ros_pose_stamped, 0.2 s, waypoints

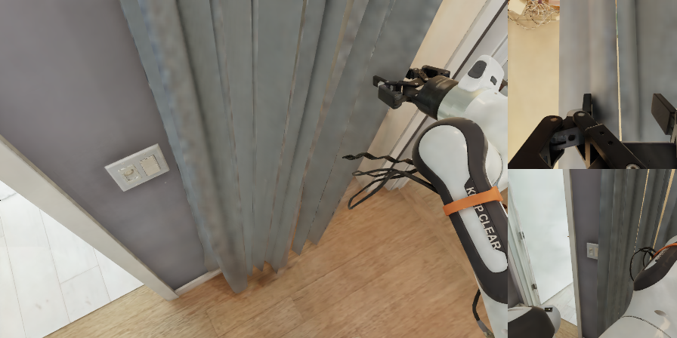R 543 -470 1276, 91 11 -41, -13 99 -1, 60. Camera 138 -7 1857, 44 -17 -88, -35 -94 0
pose: {position: {x: 0.5434, y: -0.4701, z: 1.2758}, orientation: {x: -0.054, y: 0.837, z: 0.031, w: 0.543}}
gripper: {position: 0.0605}

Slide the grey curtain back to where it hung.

pose: {position: {x: 0.5316, y: -0.4222, z: 1.2708}, orientation: {x: -0.042, y: 0.842, z: 0.026, w: 0.538}}
gripper: {position: 0.0594}
